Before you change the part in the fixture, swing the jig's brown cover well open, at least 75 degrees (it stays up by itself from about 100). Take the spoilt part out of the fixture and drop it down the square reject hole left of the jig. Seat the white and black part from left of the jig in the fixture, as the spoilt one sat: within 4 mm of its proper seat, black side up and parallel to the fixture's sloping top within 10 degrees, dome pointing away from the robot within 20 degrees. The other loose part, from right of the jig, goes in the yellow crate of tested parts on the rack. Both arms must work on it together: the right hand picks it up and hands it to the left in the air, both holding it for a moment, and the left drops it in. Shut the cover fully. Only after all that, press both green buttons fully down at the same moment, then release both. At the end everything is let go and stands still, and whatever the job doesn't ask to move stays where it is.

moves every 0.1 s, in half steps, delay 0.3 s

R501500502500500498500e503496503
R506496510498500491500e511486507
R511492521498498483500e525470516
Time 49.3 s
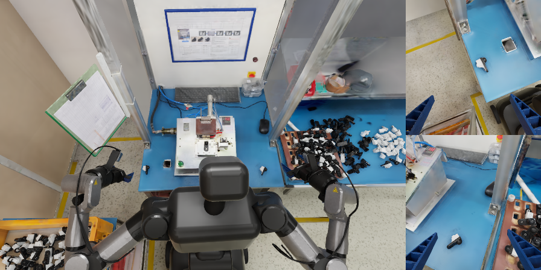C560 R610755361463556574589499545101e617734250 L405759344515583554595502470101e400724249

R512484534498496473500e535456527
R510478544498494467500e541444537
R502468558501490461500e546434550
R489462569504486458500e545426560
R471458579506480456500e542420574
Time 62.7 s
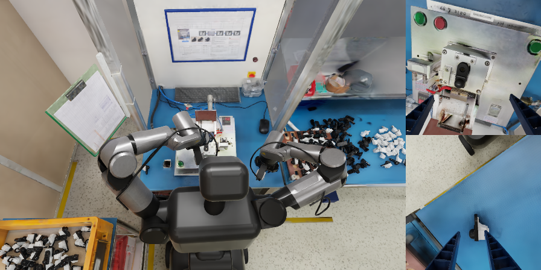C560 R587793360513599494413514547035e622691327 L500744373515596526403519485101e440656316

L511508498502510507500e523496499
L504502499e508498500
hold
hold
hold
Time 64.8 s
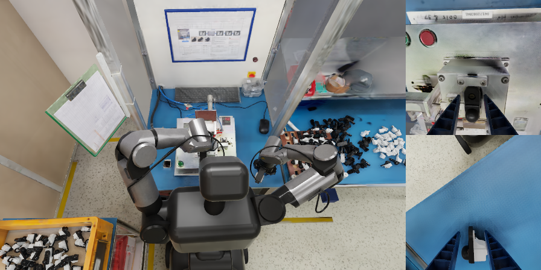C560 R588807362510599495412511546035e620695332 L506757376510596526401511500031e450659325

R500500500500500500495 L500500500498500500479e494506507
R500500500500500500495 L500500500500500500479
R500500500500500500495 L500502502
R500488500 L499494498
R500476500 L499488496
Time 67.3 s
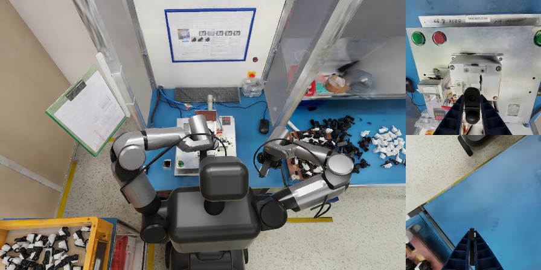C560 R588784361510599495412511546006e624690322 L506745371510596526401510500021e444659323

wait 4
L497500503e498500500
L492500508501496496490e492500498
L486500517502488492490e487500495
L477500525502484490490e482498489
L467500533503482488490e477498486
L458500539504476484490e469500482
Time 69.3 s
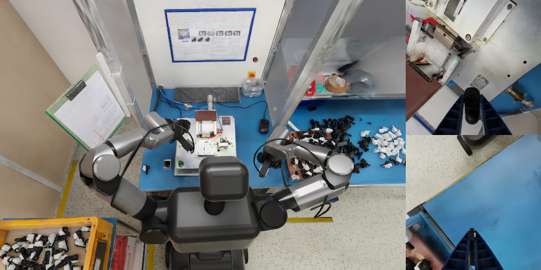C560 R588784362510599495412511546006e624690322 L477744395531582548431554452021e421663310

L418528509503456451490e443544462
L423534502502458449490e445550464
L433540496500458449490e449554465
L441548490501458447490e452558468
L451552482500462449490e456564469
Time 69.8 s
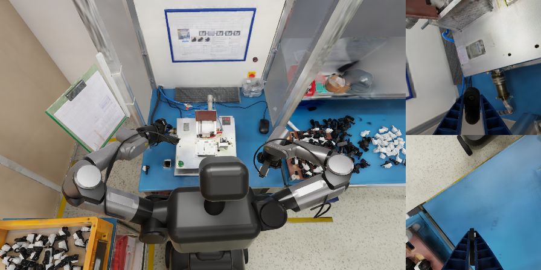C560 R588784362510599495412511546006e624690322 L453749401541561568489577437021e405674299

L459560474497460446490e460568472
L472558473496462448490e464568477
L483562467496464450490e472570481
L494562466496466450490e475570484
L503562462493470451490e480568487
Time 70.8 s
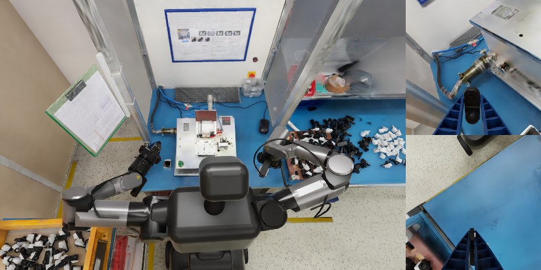C560 R588784362510599495412511546006e624690322 L440777388528532590584537461021e390707288

L525540463491484471490e500544502
L524532467491486477490e502536500
L521526472493488480490e501532502
L518520478494492484490e501526502
L512514482497494489490e502518500
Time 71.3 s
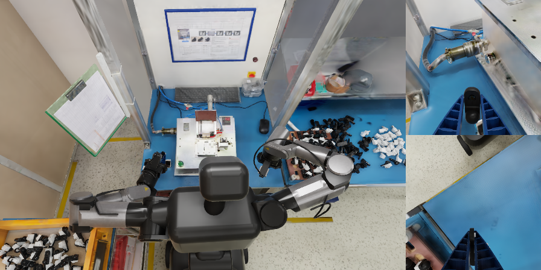C560 R588784362510599495412511546006e624690322 L446788378521533592596509475021e389719288

L509508490498496493490e501512502
L505502495e500506502
hold
hold
hold
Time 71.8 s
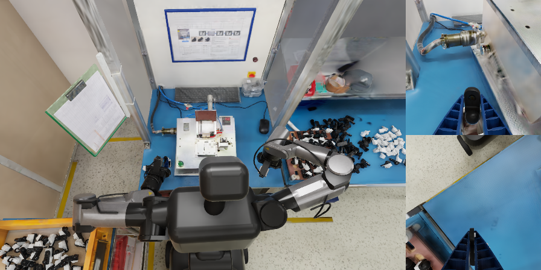C560 R588784362510599495412511546006e624690322 L449791375520534592598500479021e389724288

hold
L500512500
L500524500
L500526500
L500526498
L500528498
L500526498
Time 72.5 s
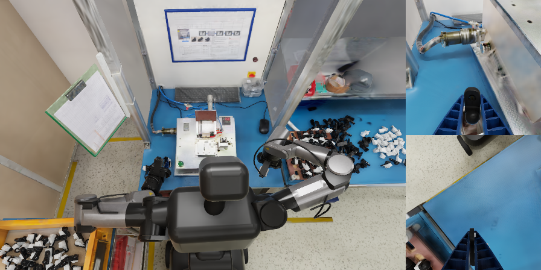C560 R588784362510599495412511546006e624690322 L449794375519534592598500479021e389726288

L500518498
L500514498
L500510498500500500516
L502506499500500500516
L502492500500500500522
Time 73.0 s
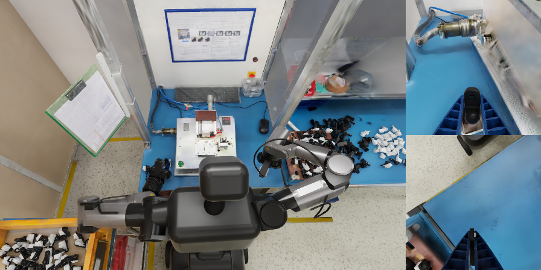C560 R588784362510599495412511546006e624690322 L449799375519534592598500479021e390730288

L500478500500500500511
L500474502500500500505
L497474497500500500524
L494474492502500500524
L493474488500500500513
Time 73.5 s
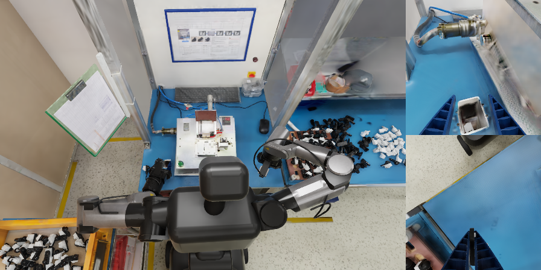C560 R588784362510599495412511546006e624690322 L449797375519535592598500480045e390728288

L493474488
L492474490
L494482492
L499492496
hold
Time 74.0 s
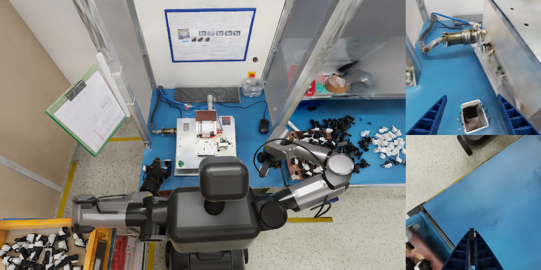C560 R588784362510599495412511546006e624690322 L447790372519535592598500480068e389721287

hold
hold
L498500500e500498498
L491500502499504504500e500488498
L483502504498508510500e499472498
L471502508496512517500e500460498
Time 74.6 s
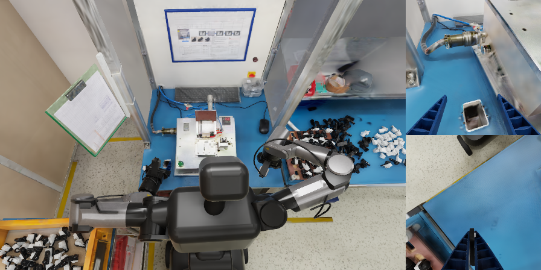C560 R588784362510599495412511546006e624690322 L447789372519534592598500480068e389717287

L464504506493516521500e503446497
L455506506490518524500e506436499
L452508503487522530500e511428507
L451506500482526533500e516420512
L449504500478528538500e522416518
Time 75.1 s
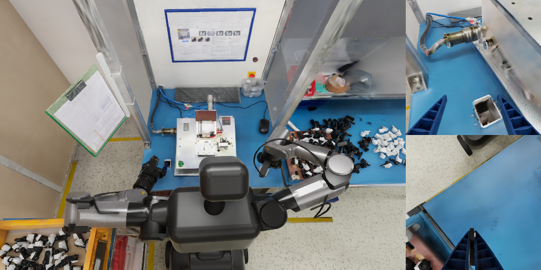C560 R588784362510599495412511546006e624690322 L440790373525543587594512467068e390707287

L447502499476530539500e530416528
L449510488468532540500e539414544
L451514482463534544500e547418554
L457506483463532544500e552428558
L465504483461530542500e556438565
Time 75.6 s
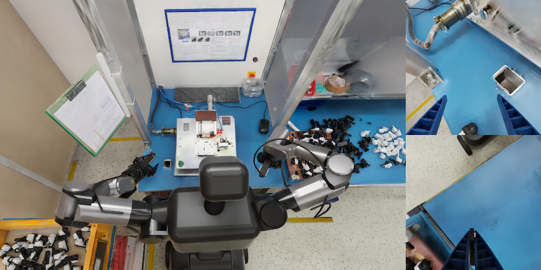C560 R588784362510599495412511546006e624690322 L429792372528566570577529443068e395689291

L471502483459530542500e560450568
L479500485461532542500e563462573
L489498487462530538500e565472573
L495498486464526537500e561482570
L503498488467524533500e559492564
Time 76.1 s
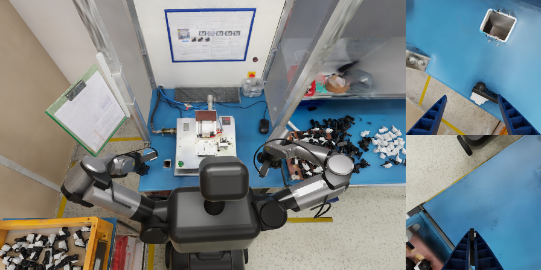C560 R588784362510599495412511546006e624690322 L419793366509595531541524412068e410672309

L509498490471522528500e554498558
L513500491476518523500e548504549
L514500493481516518500e538506538
L510500494487512513500e526506527
L507500498492506506500e517504516
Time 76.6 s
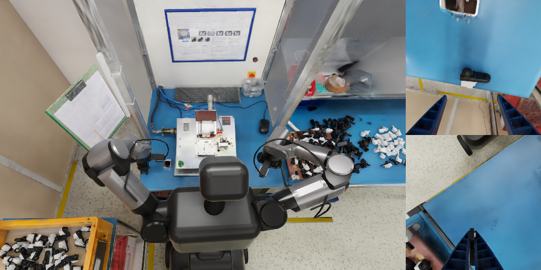C560 R588784362510599495412511546006e624690322 L420793363487599505519507402068e423669323

Le507502506
hold
hold
hold
hold
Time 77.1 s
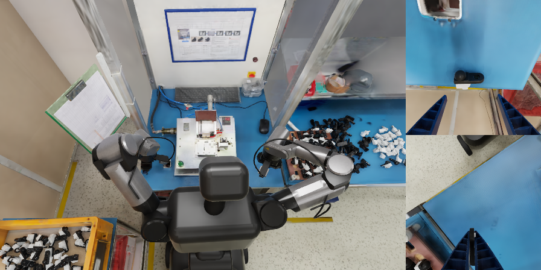C560 R588784362510599495412511546006e624690322 L422793361480598498512500401068e429670329

L498512501
L497524503
L497526503
L497526503
L495528503
L495528503500502502500
L496528501
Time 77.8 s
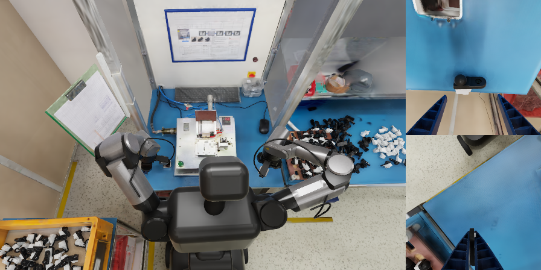C560 R588784362510599495412511546006e624690322 L421797362480598497512500401068e429673331

L496528501e481524510
L494528499e476526507
L498520500
L498510500
L500504502502500500460
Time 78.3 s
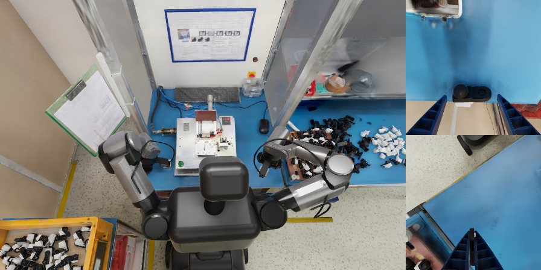C560 R588784362510599495412511546006e624690322 L420805362479598497511500401068e429677335

L500502500502500500460
L500500498500500500460e492502498
L500500500500500500460e491504496
L500500500500500500460
L500500500500500500460
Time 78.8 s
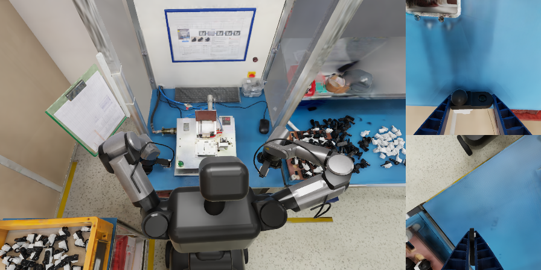C560 R588784362510599495412511546006e624690322 L419806362479598498511500401053e428679336

L500488500
L500476502
L500470502
L502472500
L502472500
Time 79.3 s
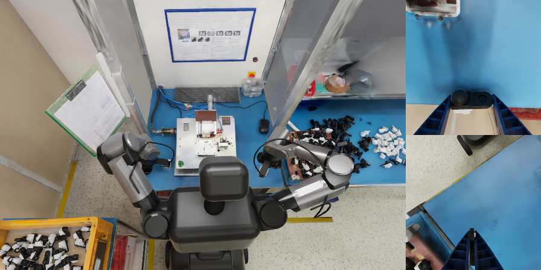C560 R588784362510599495412511546006e624690322 L419804362479598498511500401053e427678334

L500472500
L500470500
L500474498
L500486500
L500496500
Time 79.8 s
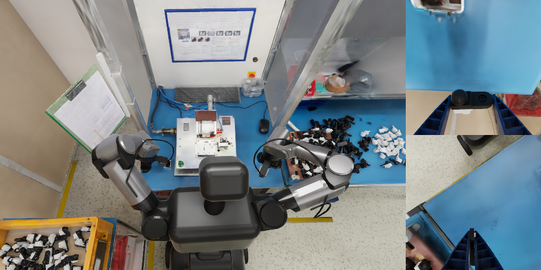C560 R588784362510599495412511546006e624690322 L419797362479598498511500401053e425675330

hold
hold
L498496501500498498490e495498495
L495488505503496497490e491494486
L487476511507492496490e486488474
L482464516512490495490e478482462
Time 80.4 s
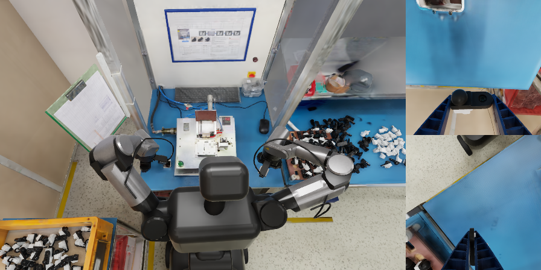C560 R588784362510599495412511546006e624690322 L419795362479598498511500401053e424673328

L479456518514488491490e473480450
L481452518517484488490e467482439
L485450519521482482490e461486431
L493450519522484477490e457494424
L505452522523486473490e453506423
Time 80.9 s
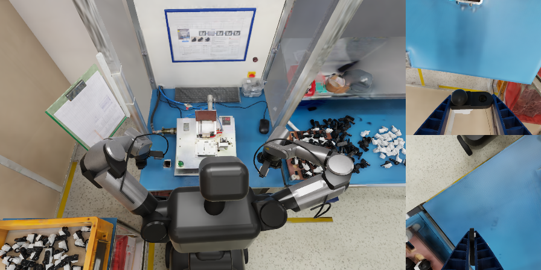C560 R588784362510599495412511546006e624690322 L416787365485599505520508402053e419670319

L517456525524488467490e451518422
L531460526525490463490e448532426
L547464528526492459490e448546434
L569468531525498455490e449558447
L587468533524504452490e451568464
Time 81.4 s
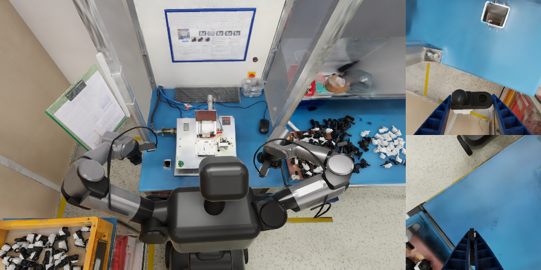C560 R588784362510599495412511546006e624690322 L417775371510596526537520409053e406673300

L603466535522510452490e455576481
L617462536520516451490e463580499
L628460533520520453490e470580515
L636456525519524457490e480574530
L640452515516528461490e488568542
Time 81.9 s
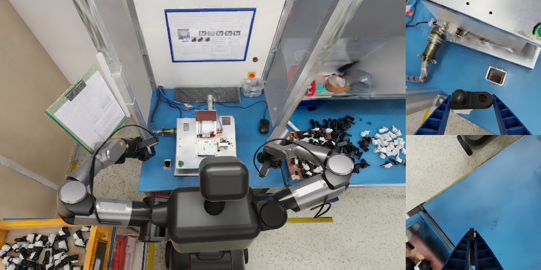C560 R588784362510599495412511546006e624690322 L441767379550576541541521411053e395689292

L643450506513530462490e496560552
L636448498512530468490e504548559
L626452489510530474490e510540560
L618456481510530478490e514530561
L602462477509528481490e517522556
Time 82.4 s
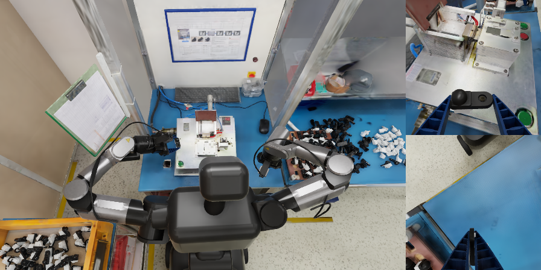C560 R588784362510599495412511546006e624690322 L472756382579550535528521406053e391705300

L586468477507524487490e519514550
L567476477504518491490e517508539
L550482481503514495490e514504528
L529490489501510496490e508504518
L512496495e504502507
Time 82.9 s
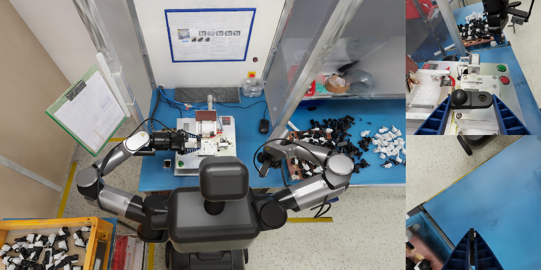C560 R588784362510599495412511546006e624690322 L500746377593533516508525403053e395712314

hold
hold
hold
hold
L504508501
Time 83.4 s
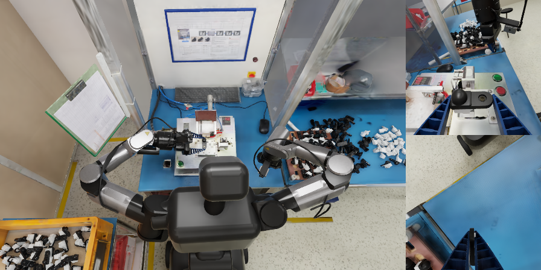C560 R588784362510599495412511546006e624690322 L504745375594531512504525403053e396713317

L507516504
L507520506
L505518505
L505516503501498502490
L505516503
L506512501
L505512503
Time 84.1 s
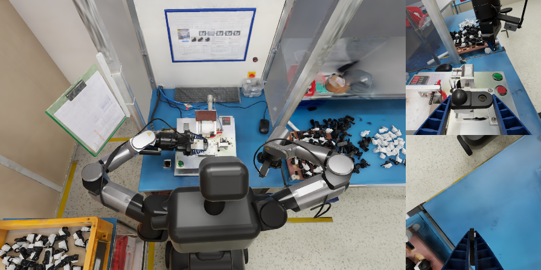C560 R588784362510599495412511546006e624690322 L505748376594532513504526403053e397715319

L503512505
L503512503
L501508502
L500508502
L499510504
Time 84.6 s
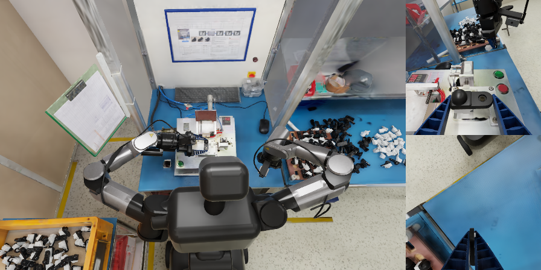C560 R588784362510599495412511546006e624690322 L507751376594532512504526404053e398716320

L499510504
L499508504
L500508502
L500508502
L500508502
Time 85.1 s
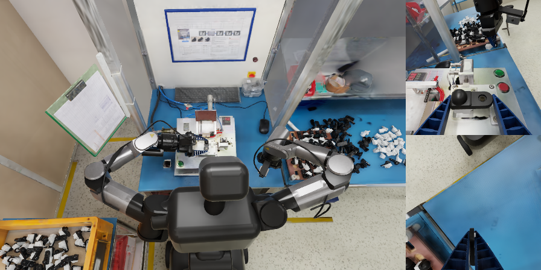C560 R588784362510599495412511546006e624690322 L507752377594532513504526404053e398717320

L499508504
L499508504
L500508502
L500508500
L500508502
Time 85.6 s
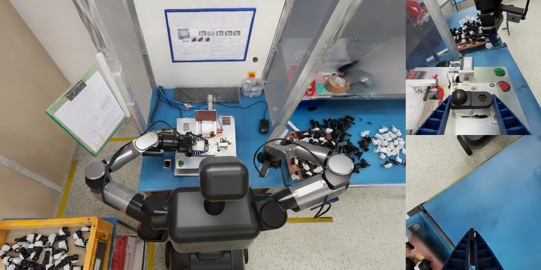C560 R588784362510599495412511546006e624690322 L507754377594532513504526404053e398718320

L499508504
L500506502
L500504500
hold
hold
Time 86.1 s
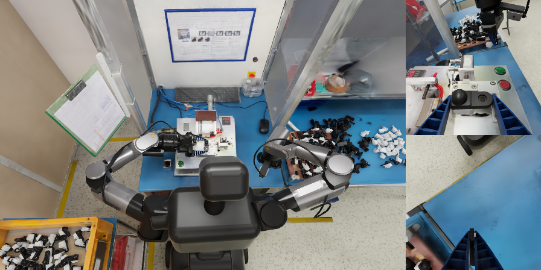C560 R588784362510599495412511546006e624690322 L507755378594532513504526404053e398718321

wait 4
L499508504
L500514508
L499510506500500500514
L497506503500500502510
L498506501500500502508
L498506500
L498506500
